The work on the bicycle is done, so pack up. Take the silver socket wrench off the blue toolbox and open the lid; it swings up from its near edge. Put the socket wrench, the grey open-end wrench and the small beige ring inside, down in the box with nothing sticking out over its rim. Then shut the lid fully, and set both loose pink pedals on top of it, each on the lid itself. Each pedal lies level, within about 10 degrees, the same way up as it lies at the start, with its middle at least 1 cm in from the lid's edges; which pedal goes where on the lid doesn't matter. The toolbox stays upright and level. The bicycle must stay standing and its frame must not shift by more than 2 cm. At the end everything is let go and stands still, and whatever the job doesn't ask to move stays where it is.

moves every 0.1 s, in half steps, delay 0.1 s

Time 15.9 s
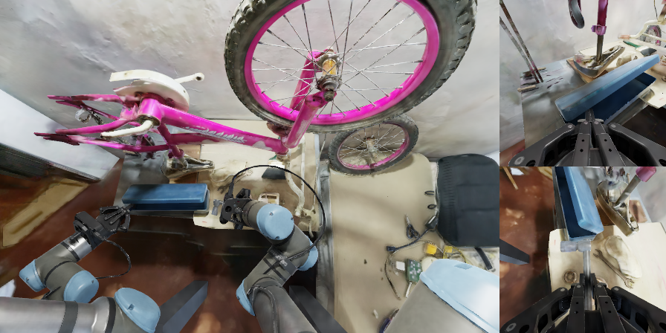C574 R482704273459588523520484597013 L390709275546557568583500445000

L499482526
L501484526
L499486526
L499488528
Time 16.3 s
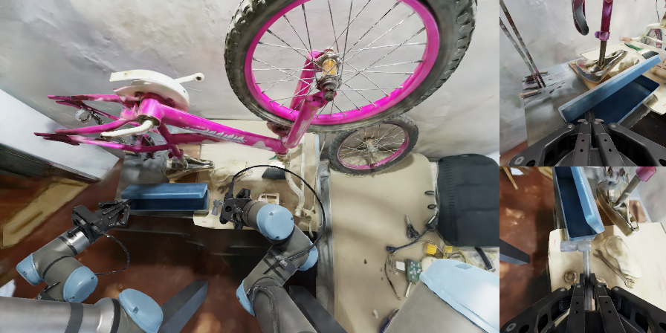C574 R482704273459588523520484597013 L390706279546557568583500445000

L499490528
L499490530
L499492530
L497494530
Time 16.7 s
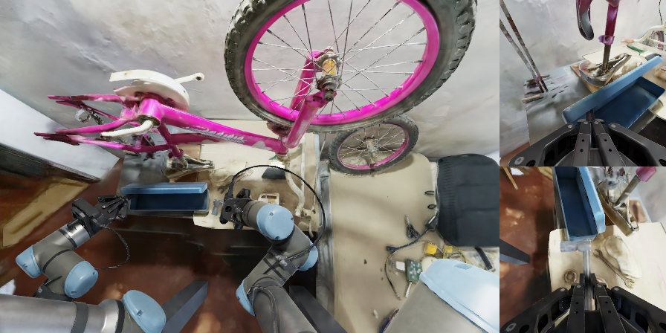C574 R482704273459588523520484597013 L390704285546557568583500445000

L498498518
L500500516
L502500516
L500500520
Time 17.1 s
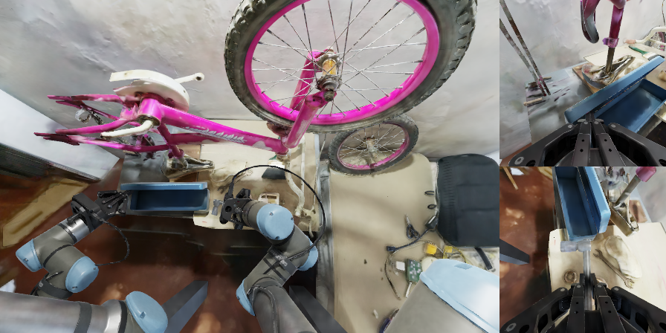C574 R482704273459588523520484597013 L389704288546557568583500445000

L500502518
L500502518
L502504516
L500502514
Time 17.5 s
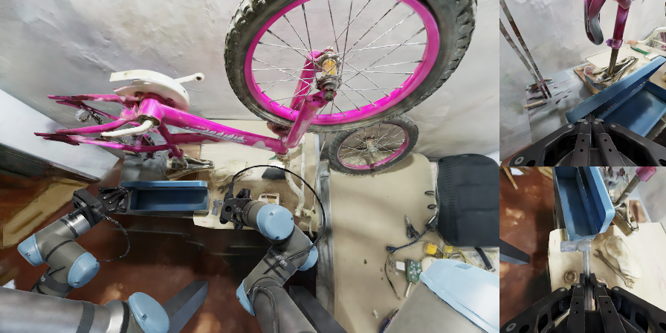C574 R482704273459588523520484597013 L389704291546557568583500445000

L501504512
L499502512
L501504510
L499504510
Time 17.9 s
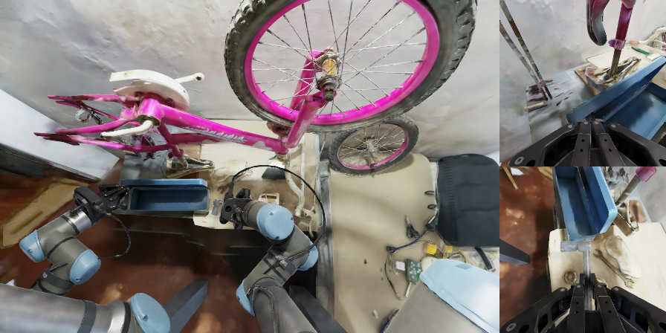C574 R482704273459588523520484597013 L389704293546557568583500445000

L501504508
L501502508
L501502506
L501502506
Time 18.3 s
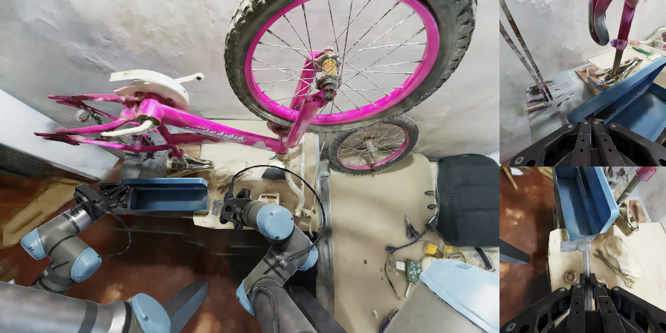C574 R482704273459588523520484597013 L389705295546557568583500445000

L501504506
L501502506
L501504506
L499502506
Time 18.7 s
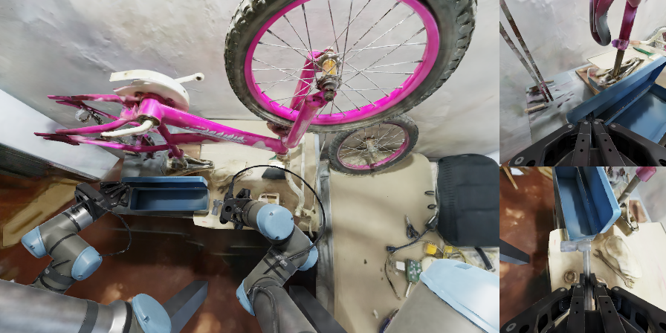C574 R482704273459588523520484597013 L389705296546557568583500445000

L499504506
L501502506
L502504504
L501502506
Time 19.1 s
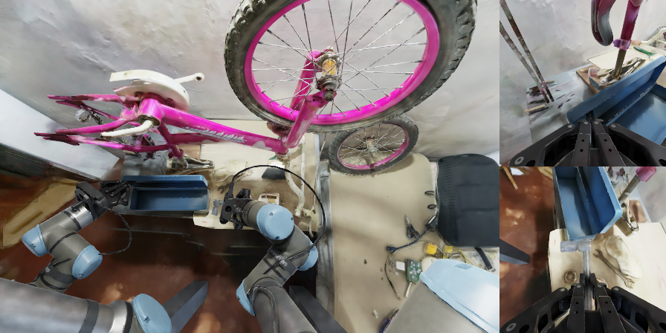C574 R482704273459588523520484597013 L389705297546557568583500445000

L499502506
L501502506
hold
hold
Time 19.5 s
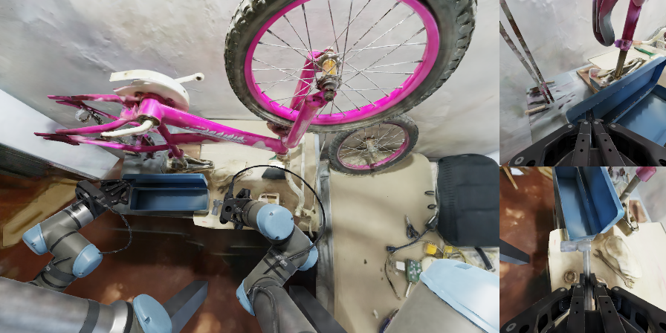C574 R482704273459588523520484597013 L389705298546557568583500445000

hold
hold
L483498492498498502500
L440490469494490505500
L385480431489478509500
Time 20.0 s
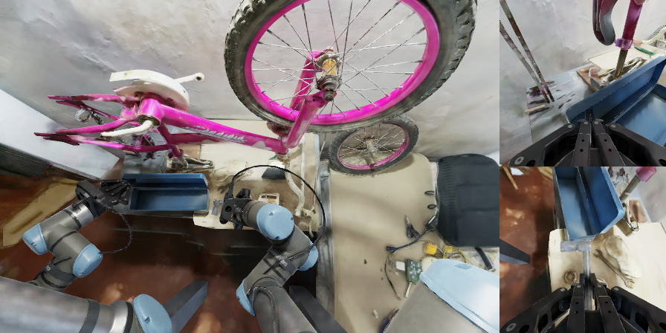C574 R482704273459588523520484597013 L388705297545558568584500445000

L344470387481468512500
L334468350478462515500
L347468324475462513500
L378474317475462509500
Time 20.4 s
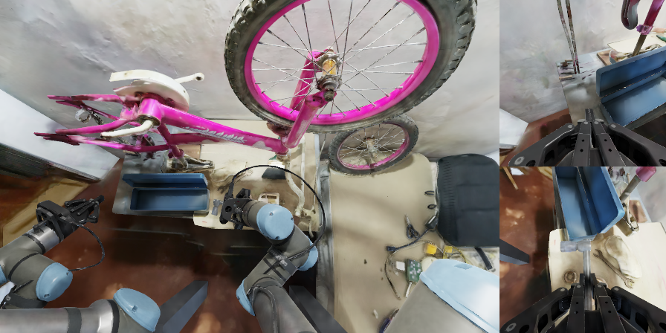C574 R482704273459588523520484597013 L361701276527568568593501463000

L414480329476468505500
L448488361482474502500
L474492410488484501500
L489496459494492501500
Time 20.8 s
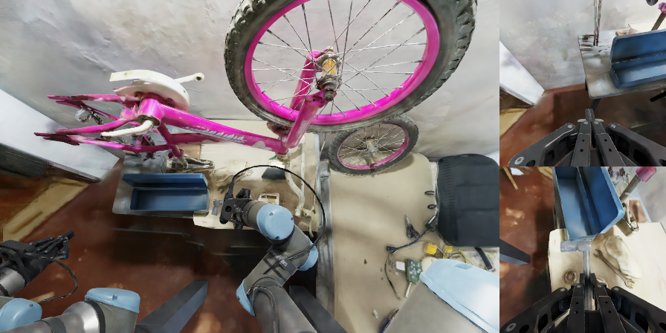C574 R482704273459588523520484597013 L346697245511578561598500482000

L499498490
hold
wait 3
R485504506
R442510521
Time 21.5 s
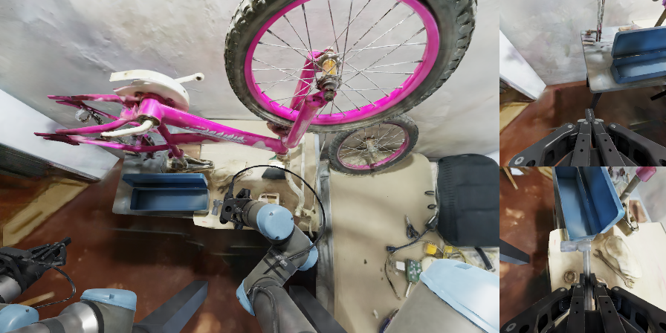C574 R481704273459588523520484597013 L346697244510579560599500483000

R384518540
R329524550
R294530548500502498490
R275532536
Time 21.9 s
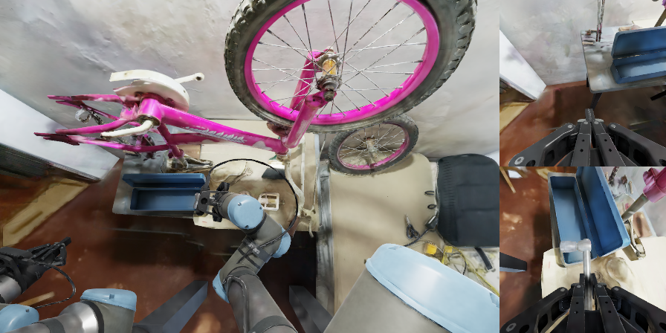C574 R459707280459588523520484597013 L346697244510579560599500483000

R277532520
R297528503
R338522494
R396514492
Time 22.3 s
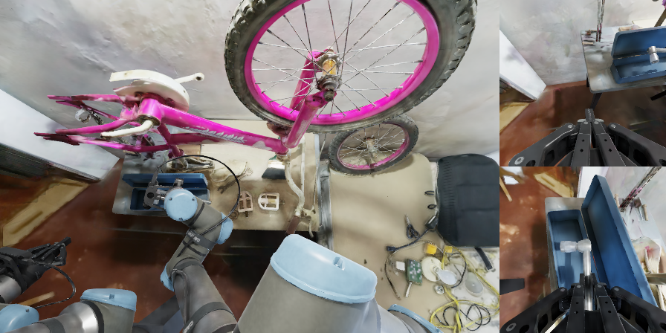C574 R421712283460588524521483596013 L346697244510579560599500483000

R455508495
R490504499
hold
hold
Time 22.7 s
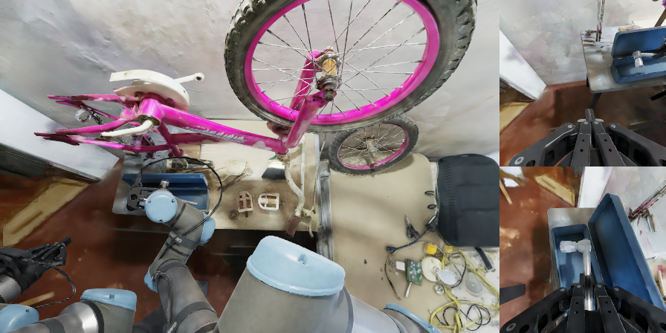C574 R411714283460588524520484596013 L346697244510579560599500483000

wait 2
R500510502
R500520502
R500526502
R500524500
R500524500
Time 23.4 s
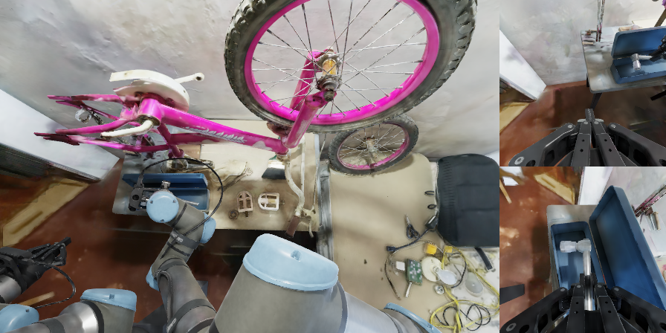C574 R411718283460589524521484596013 L346697244510579560599500483000

R500526500
R498526502
R498526502
R498520500
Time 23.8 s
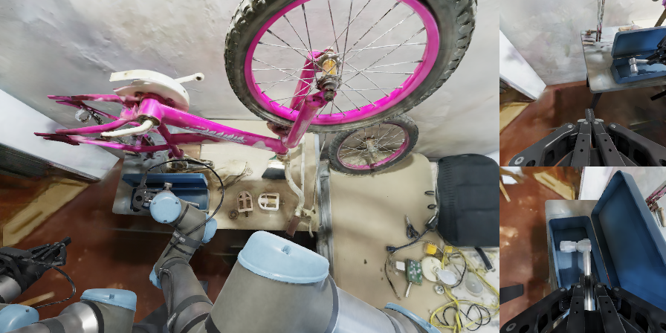C574 R411722283460589524521484596013 L346697244510579560599500483000

R500518500
R500510500
R500506500
R500500500500500500514
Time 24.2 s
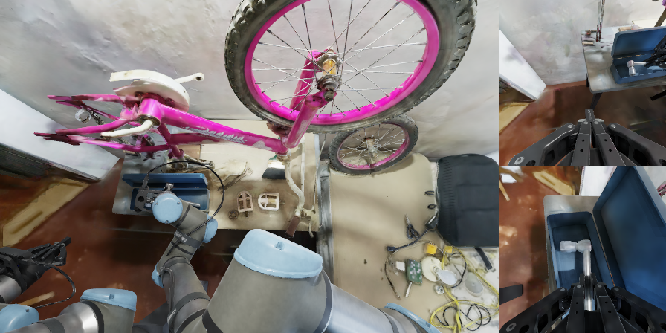C574 R411725283460589524521484596013 L346697244510579560599500483000

R500500500500500500508
R500500500500500500508
hold
R500490500
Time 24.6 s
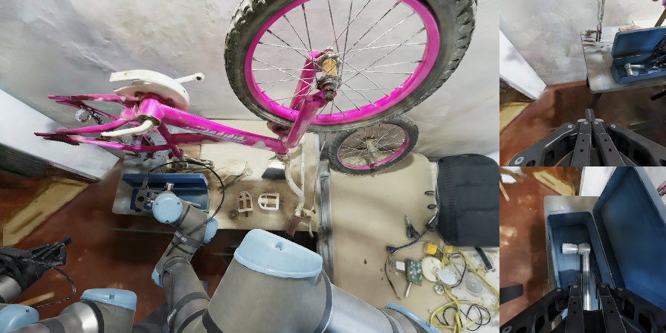C574 R411725283460589524521484596021 L346697244510579560599500483000

R500480500
R500470500
R500470500
R500470500
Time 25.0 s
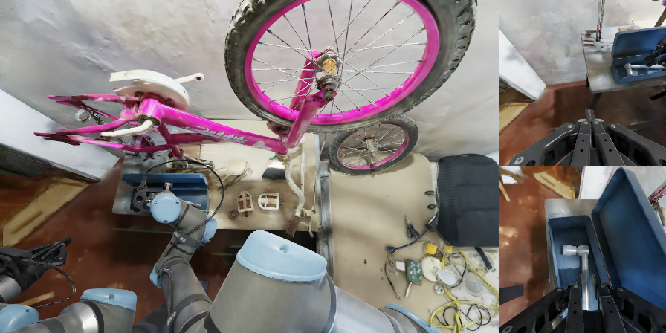C574 R411721283460589524521484596020 L346697244510579560599500483000

R500470500
R502470500
R502470500
R502470500
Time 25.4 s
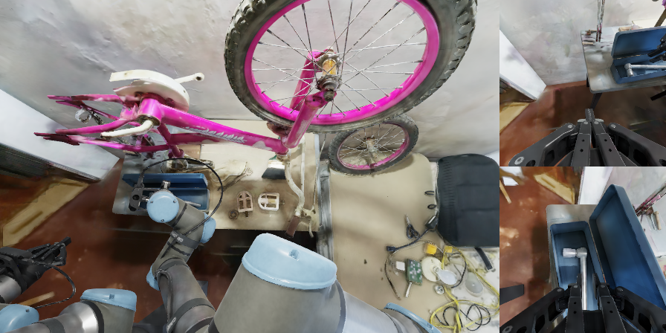C574 R411716283460589524521484596020 L346697244510579560599500483000

R500470500
R500470500500500500505
R500470500500500500505
R502480500
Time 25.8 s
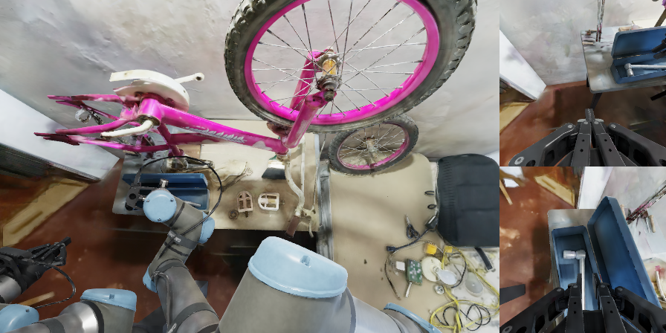C574 R411712283460588524521484596023 L346697244510579560599500483000

R502490500
hold
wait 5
R508502499500498496500
R528506499501490490500
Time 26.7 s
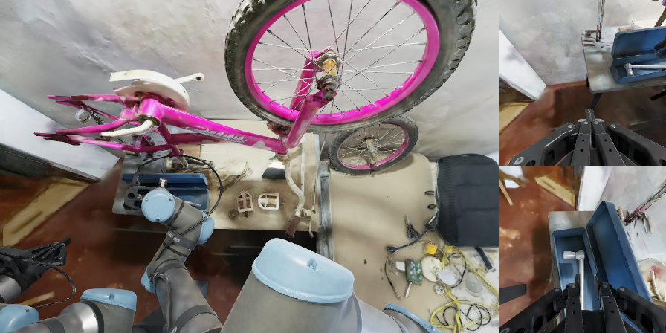C574 R412710283460589523520484597026 L346697244510579560599500483000

R558512495504480481500
R590516492503470473500
R615520487502462466500
R635520483500454462500
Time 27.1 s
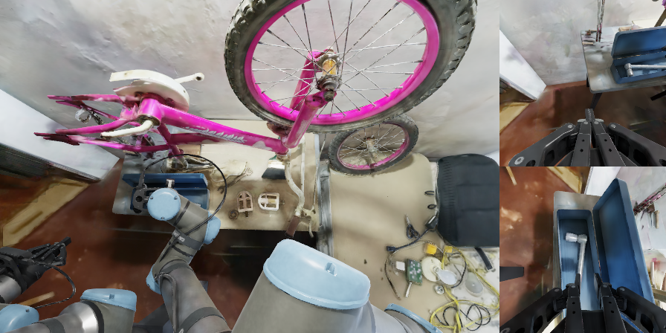C574 R423712282469593520505481598026 L346697244510579560599500483000

R644520475497450460500
R649516469494448462500
R647514463490448465500
R637510462488452469500
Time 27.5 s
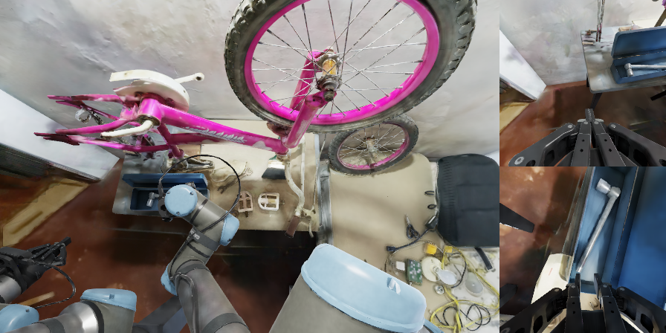C574 R453716276490599509466488593026 L346697244510579560599500483000

R619506464487458473500
R591502471490468481500
R558502481493480489500
R525500491498492496500
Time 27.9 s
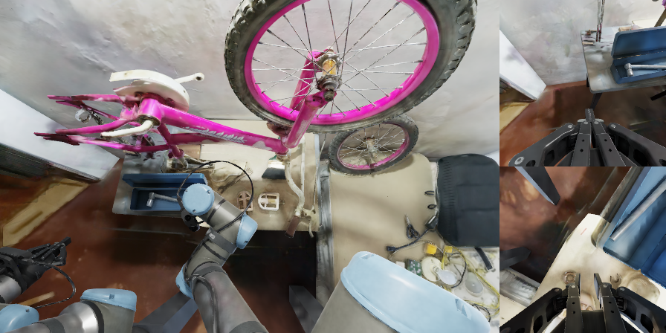C574 R469717271501600502447499585026 L346697244510579560599500483000

R506500499
hold
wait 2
R496508533
R495524599
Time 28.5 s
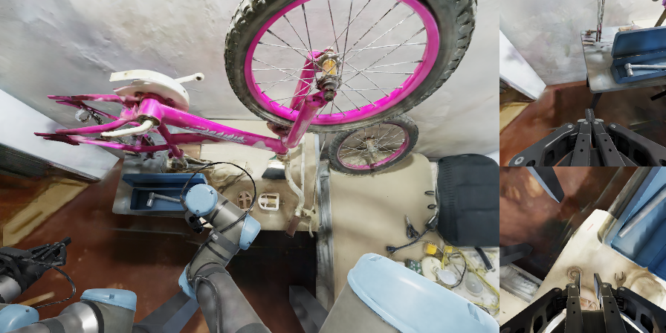C574 R471717271502600501445500583026 L346697244510579560599500483000

R504542661
R511542652
R511526581
R504510522
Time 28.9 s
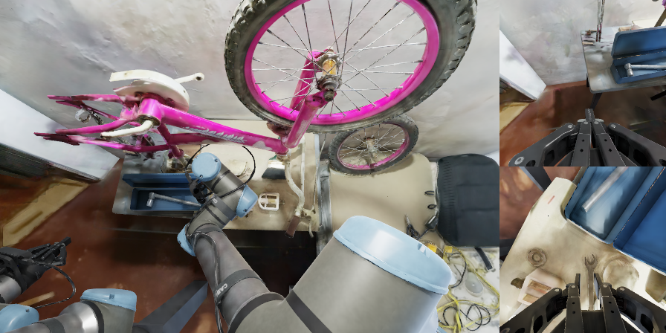C574 R472722294502600501445500584026 L346697244510579560599500483000

R502502498
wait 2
R500510498
R500518498
R498526496
R498526496500498500500
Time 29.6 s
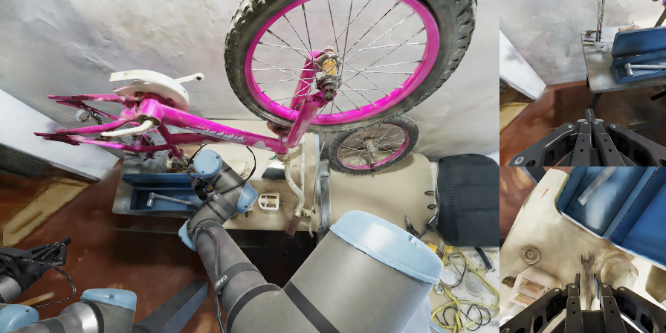C574 R472724295502600501445500584026 L346697244510579560599500483000

R498526496
R498526498
R500522498
R498520500
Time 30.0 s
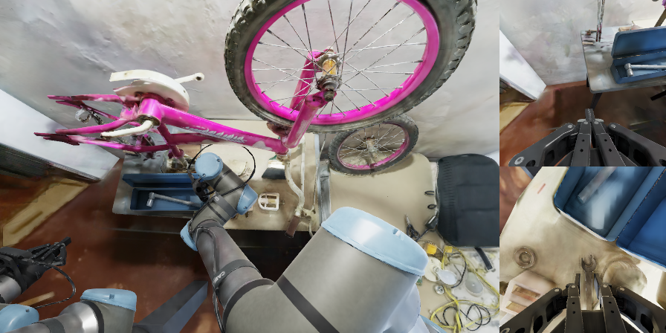C574 R472729295502600501444500583026 L346697244510579560599500483000

R498512500
R498508500
hold
hold
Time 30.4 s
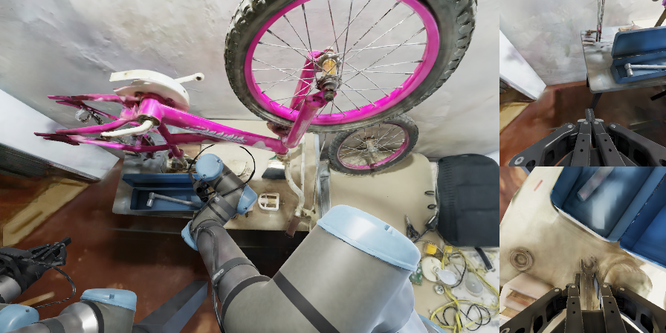C574 R472731295502600501444500583026 L346697244510579560599500483000

R500502500500500500474
R500502500500500500474
R500500500500500500476
R500500500500500500488
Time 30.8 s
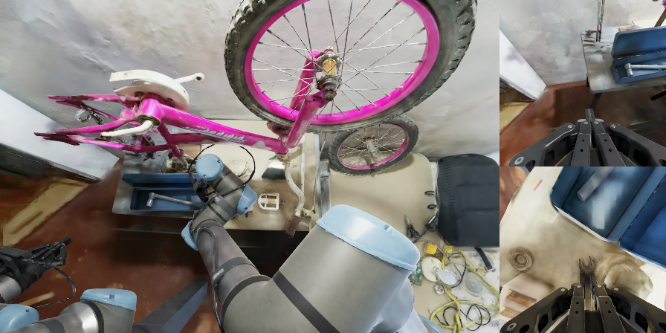C574 R472731295502600501444500583012 L346697244510579560599500483000

R500500500500500500488
R500500500500500500488
R500492500
R500484500
R500476500
R498472500
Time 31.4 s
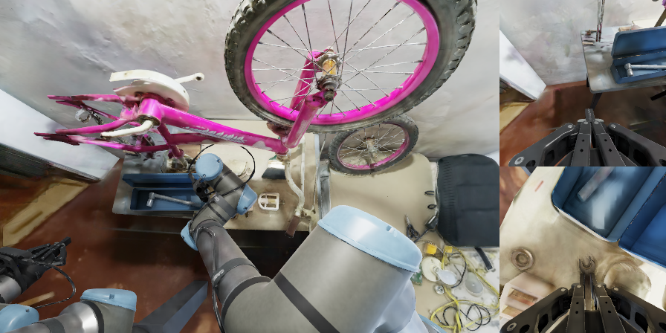C574 R472730295502600501444500583012 L346697244510579560599500483000

R500472498
R500474498
R500474498
R500474500
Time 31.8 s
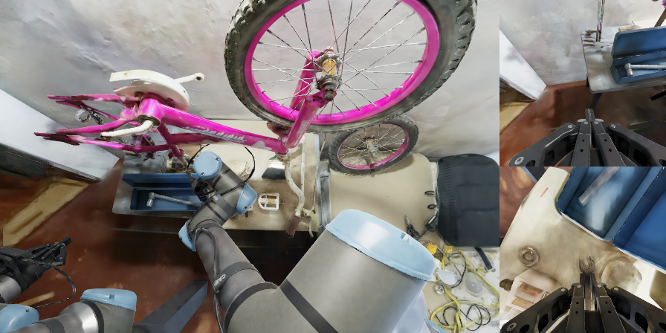C574 R472725295502600501444500583012 L346697244510579560599500483000

R500482500
R500490500
hold
hold
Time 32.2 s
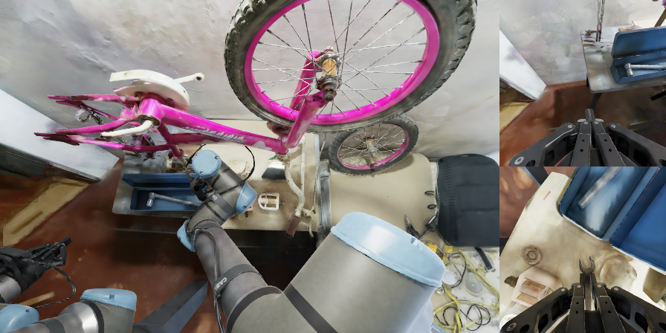C574 R472723295502600501444500583012 L346697244510579560599500483000

hold
hold
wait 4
R496492468
R490476398
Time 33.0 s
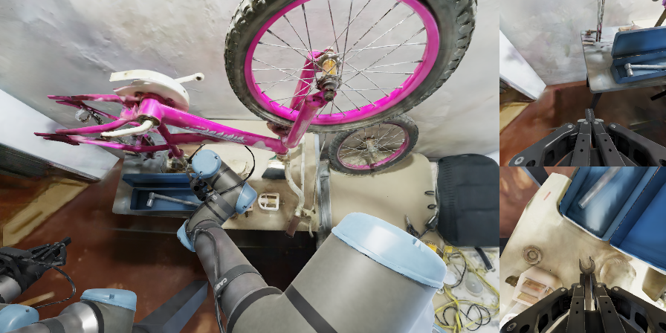C574 R472722294502600501444500583012 L346697244510579560599500483000

R489460336
R495464348
R501480419
R500496480
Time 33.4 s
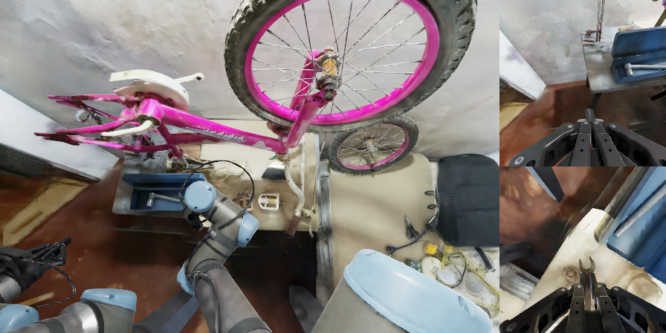C574 R471717271502600501444500583012 L346697244510579560599500483000

hold
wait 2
R477498509500504502490
R418494525505516507490
R346486542508534513490
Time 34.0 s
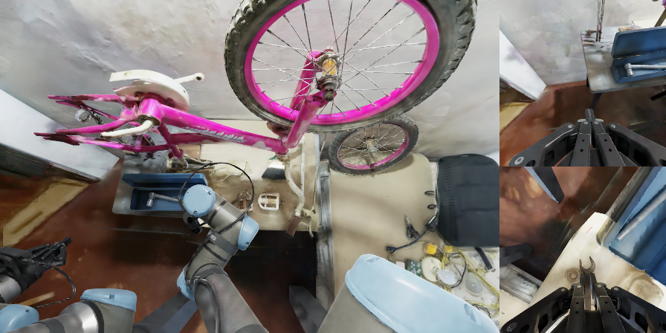C574 R466716271501600502447499585012 L346697244510579560599500483000

R292480548508546517490
R281476541506548519490
R306478528504542518490
R369484513501528512490
